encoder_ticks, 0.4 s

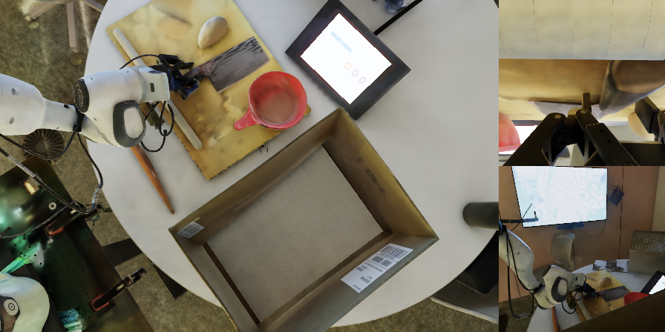R joints 68 74 -41 -105 11 205 51, 661 315 31, 77 5 -63, -6 100 1, 48. Camera 555 -66 933, 11 7 -99, 85 -53 5
2823,2895,1586,850,2176,4383,2630,48

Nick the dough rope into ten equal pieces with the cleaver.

2823,2896,1586,850,2177,4384,2626,0
